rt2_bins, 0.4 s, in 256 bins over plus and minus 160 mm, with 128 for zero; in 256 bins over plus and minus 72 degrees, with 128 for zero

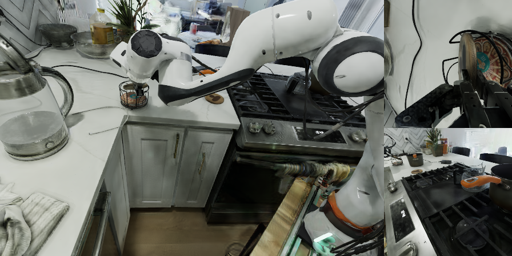R 812 229 108, 68 -31 -67, -62 24 -74, 9. Camera 201 600 472, 48 -62 -62, -70 -69 15

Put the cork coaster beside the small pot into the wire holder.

0 129 128 123 128 128 128 171
